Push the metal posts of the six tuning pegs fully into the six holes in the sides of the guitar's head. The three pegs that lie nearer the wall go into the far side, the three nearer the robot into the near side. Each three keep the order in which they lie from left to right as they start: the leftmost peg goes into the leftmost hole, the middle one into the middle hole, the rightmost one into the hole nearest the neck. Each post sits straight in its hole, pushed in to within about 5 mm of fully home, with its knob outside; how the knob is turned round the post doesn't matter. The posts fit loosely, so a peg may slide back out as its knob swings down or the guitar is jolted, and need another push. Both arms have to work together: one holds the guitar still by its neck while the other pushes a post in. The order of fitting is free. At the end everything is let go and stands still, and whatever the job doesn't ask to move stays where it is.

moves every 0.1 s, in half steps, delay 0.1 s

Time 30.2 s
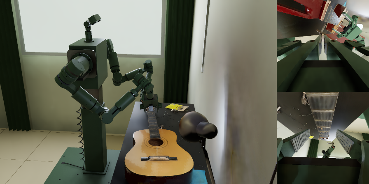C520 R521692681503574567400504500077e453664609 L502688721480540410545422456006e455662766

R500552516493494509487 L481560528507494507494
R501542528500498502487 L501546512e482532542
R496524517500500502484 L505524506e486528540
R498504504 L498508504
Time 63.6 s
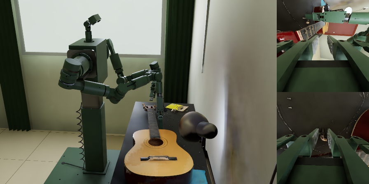C520 R536713662505598482495483402026e473633632 L521675708479525406497403475027e467668794

hold
R500500500500498500475
R500500500500498500475
R500500500500500500485
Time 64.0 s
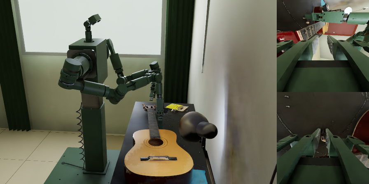C520 R536714661505598482496483402011e472633632 L521675708479525406497403475027e467668794

R500500500500500500490
R500500500500500500490
R500500500500500500490
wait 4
R501474506
R501448512
R512436521515516492490
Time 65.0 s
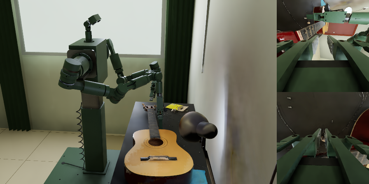C520 R536708662505598482496482402011e473633630 L521675708479525406497403475027e467668794

R521432526529530487491
R525436524537538488491
R525440525543544489491
R517448526546546495491
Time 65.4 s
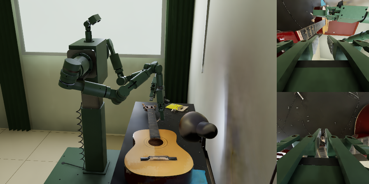C520 R541694669513599508467511406011e474636622 L521675708479525406497403475027e467668794

R509456527550548499491e473558475
R497464530552548500491e460572486
R486472536553546506491
R478480535554544512491
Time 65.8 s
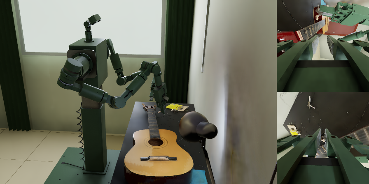C520 R541685676520589540436543436010e466649616 L521675708479525406497403475027e467668794

R472484535554542514491
R462490538552538519492
R454496543552534521492
R450498544550528521492
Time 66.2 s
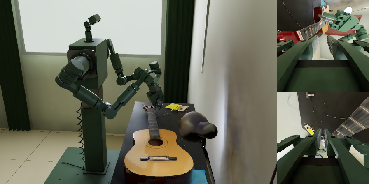C520 R534682685526570567416551480009e451664618 L521675708479525406497403475027e467668794

R446500542547524523492
R457502535532516517492
R467502526521510512492
R483500512511504507492
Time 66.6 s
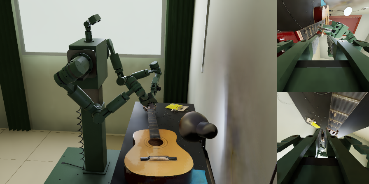C520 R524682693528553580409542505009e437672624 L521675708479525406497403475027e467668794

R496502502
hold
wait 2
L499502486494512501500
L497506472490522499500
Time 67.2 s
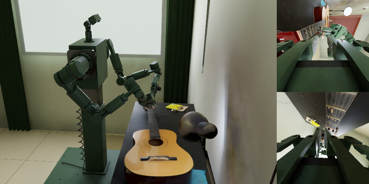C520 R524682693528553580409541505009e435673625 L521676707475523406497403477027e469667793

L497504468494512499500
L492504467
L492504483
hold
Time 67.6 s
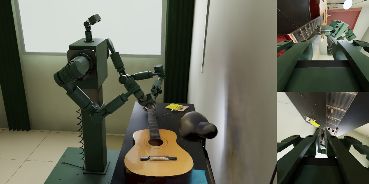C520 R524682693528553580409541505009e435673625 L520677701470521407495402480027e473664792

L500500500500502500473
L500500500500502500473
L502500500500500500484
L500500500500500500491
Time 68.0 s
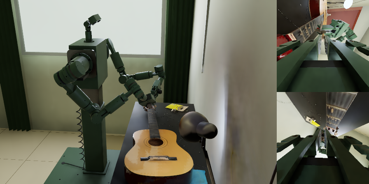C520 R524681693528553580409541505009e435673625 L520677701469521407495402480009e473664792

L500500500500500500491
L500500500500500500491
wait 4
R500500500500500500518
R500500500500500500518
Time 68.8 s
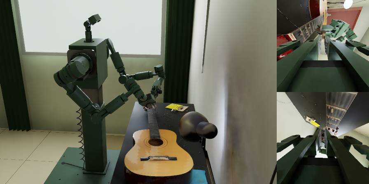C520 R524682693528553580409541505010e435673625 L520677701469521407495402480009e473664792

R500500500500500500515
L500500500500500500494
L500500500500500500494
L500500500500500500494
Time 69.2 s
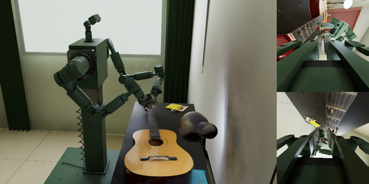C520 R524682693528553580409541505025e435673624 L520677701469521407495402480006e472665792

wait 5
R494492483500500500540 L484504518504502504494
R488486463498500502540 L468508538509502505494
R491502469490500517540 L452512557517502510494
R496520480483498532523 L437514571524504516494
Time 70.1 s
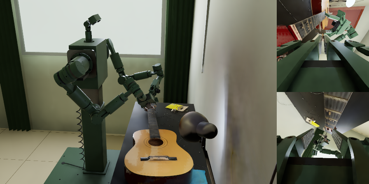C520 R522681688524557578406535503067e440670623 L513678709466526409499404473006e469667794

R500532486476496541511 L436520575528504515494
R501542488471496549500 L436524577530504517494
R503546492478498535500 L442534579530504517494
R503552494486500518500 L450544578528502515494
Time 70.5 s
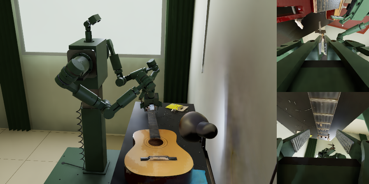C520 R521691685501575566400504497077e453663621 L499684726459541418510413452006e464671801

R500554496493500509487 L480562554515500506494
R500550500498500502487 L507576531
R498528500500500502484 L516564516
R498506498 L521548506
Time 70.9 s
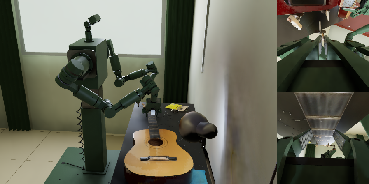C520 R521700685498577564400500497060e455662621 L497696734458545421512417446006e462673806

R500500500500500500494 L512524501
R500500500500500500495 L502504500
R500500500500500500493
hold
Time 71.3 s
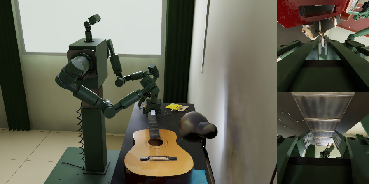C520 R521700685498577564400500497052e455662621 L499701735458545421512417446006e463672807

hold
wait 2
R500500500500500500494
R500500500500500500494
R500500500500500500494
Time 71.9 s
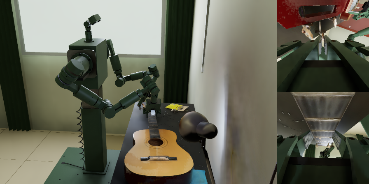C520 R521700685498577564400500497052e455662621 L499701735458545421512417446006e463672807

R500500500500500500504
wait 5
L502500502498504496494
L504498504497506490494
L504498502497504494494
hold
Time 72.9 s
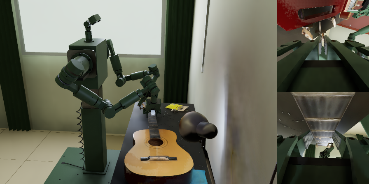C520 R521700685498577564400500497052e455662621 L500700735457545422507415447006e464672807

hold
hold
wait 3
L502500500502498498494
L504500500
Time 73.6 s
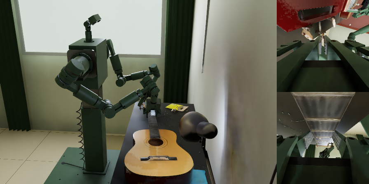C520 R521700685498577564400500497052e455662621 L500700735458546422507416447006e464671808

L504502502
L508500501
L510500499
L510500499
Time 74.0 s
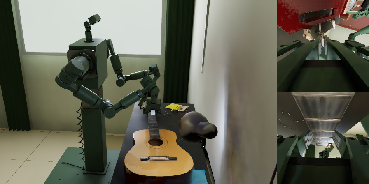C520 R521700685498577564400500497052e455662621 L502701735458546422507416447006e465671808

L506500501
hold
hold
hold
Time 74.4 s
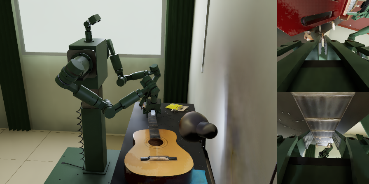C520 R521700685498577564400500497052e455662621 L502701735458546422507416447006e466671808

L510498499498500498494
L520498500498498496494
L518498502
L514500500
L514500500
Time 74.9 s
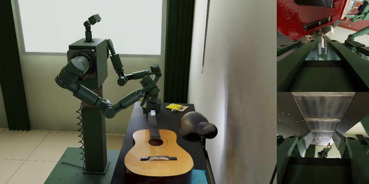C520 R521700685498577564400500497052e455662621 L506700735459546421506415448006e468669808

L514500500
L508500501
hold
hold
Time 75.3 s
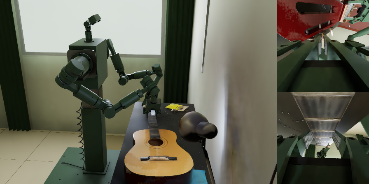C520 R521700685498577564400500497052e455662621 L508701735459546421506415448006e470668808

hold
L500500500500500500514
L500500500500500500512
L500500500500500500511
hold
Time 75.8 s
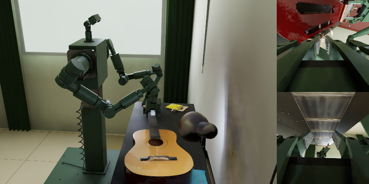C520 R521700685498577564400500497052e455662621 L508701735459546421506415448016e470668809

hold
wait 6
L512486521
L523474544
L537470546502498500510
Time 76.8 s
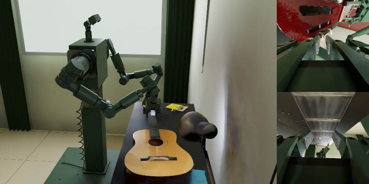C520 R521700685498577564400500497052e455662621 L510698740459546421506415448016e473666810

L547470543504496502510
L563480505513484507508
L577492470521472512500
L580498455524464516500
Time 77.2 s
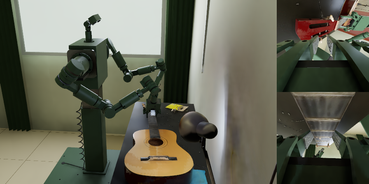C520 R521700685498577564400500497052e455662621 L524694742466551421518421441025e479661811

L581498449524458518500
L575500450522454520500
L573502450522452520500
L569504446520450518500
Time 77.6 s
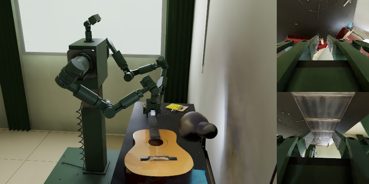C520 R521700685498577564400500497052e455662621 L539694732484561423547436439025e481659804

L566504445518448516500
L560508443516448516500
L558508439514446517500
L555512434510444515500
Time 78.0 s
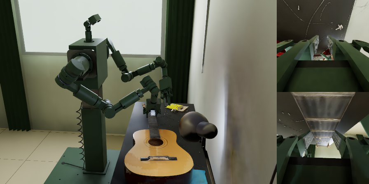C520 R521700685498577564400500497052e455662621 L557696719509572431580454462025e479658789

L553514430505446513500
L548518426503448514500
L548518422501448510500
L546520421499454508500
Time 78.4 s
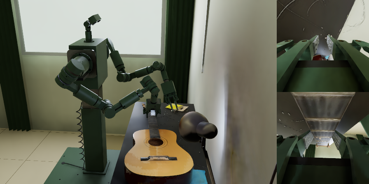C520 R521700685498577564400500497052e455662621 L569700703530576442593462498025e475655775

L544522421499460506500
L534522442498476504500e517476488
L520526460498490502500e530484513
L513516487
